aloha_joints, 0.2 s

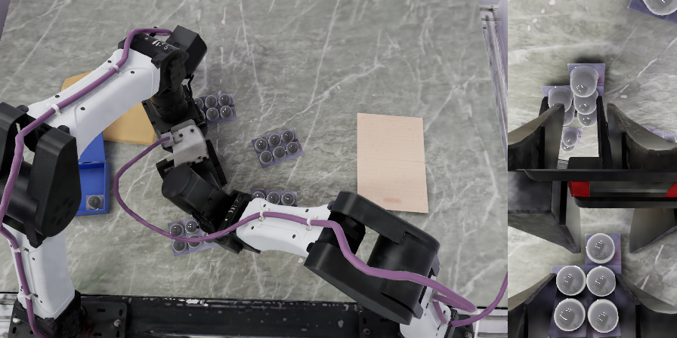R joints 64 121 65 19 30 20, 290 116 32, 75 41 -51, 48 -88 0, 50. L joints -25 121 93 -63 0 -54, 329 121 56, -1 0 -100, 47 -88 0, 37. Camera 15 -10 833, 33 0 -94, 3 -100 1
[-0.432, 2.108, 1.616, -1.099, -0.008, -0.934, 0.43, 1.116, 2.108, 1.135, 0.334, 0.515, 0.342, 0.58]

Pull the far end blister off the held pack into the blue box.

[-0.422, 2.105, 1.605, -1.093, -0.001, -0.941, 0.43, 1.116, 2.108, 1.135, 0.334, 0.515, 0.342, 0.52]
